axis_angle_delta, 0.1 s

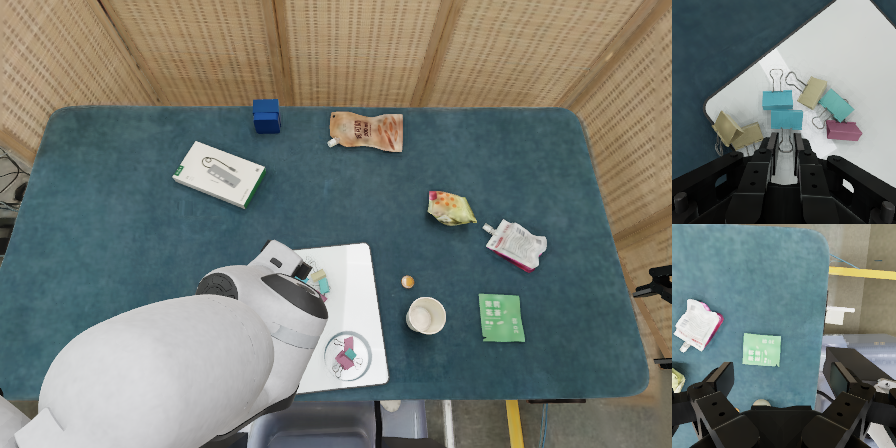R 299 -485 302, 0 0 -100, -100 -8 0, 85. L 393 55 38, 26 -21 -94, -55 -84 4, 14. Camera 218 -25 869, 36 -1 -93, 3 -100 2

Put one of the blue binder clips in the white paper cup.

right position: 0.0 0.0 0.0
left position: -0.9 -0.3 4.9; rotation: 0.07 0.30 0.95 1.0; gripper: 0.0
